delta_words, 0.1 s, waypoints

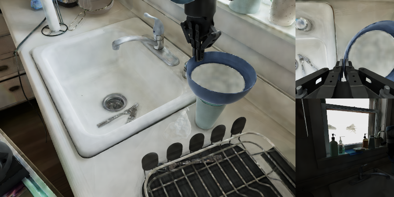R 137 346 488, 10 98 -17, 51 -20 -84, 3. Camera 557, 0 73 68, 100 0 0

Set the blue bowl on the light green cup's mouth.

R down 8 tipaway 0 close 3
